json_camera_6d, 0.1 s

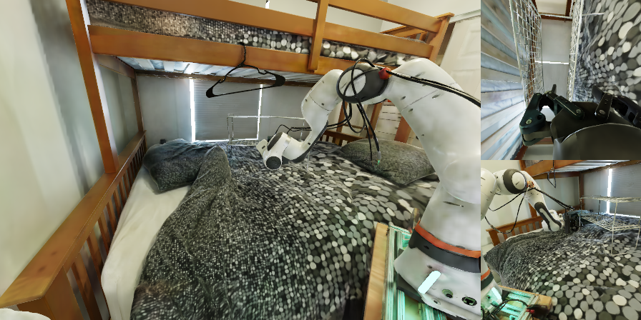R 178 -84 1147, 9 -29 95, -2 96 29, 88. Camera 509, 3 -94 -35
{"arm": {"position": [0.178, -0.084, 1.147], "rotation": [0.996, 0.044, -0.076, -0.020, 0.957, 0.291], "gripper": 0.088}}

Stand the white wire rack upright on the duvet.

{"arm": {"position": [0.177, -0.082, 1.149], "rotation": [0.996, 0.046, -0.075, -0.022, 0.957, 0.289], "gripper": 0.088}}
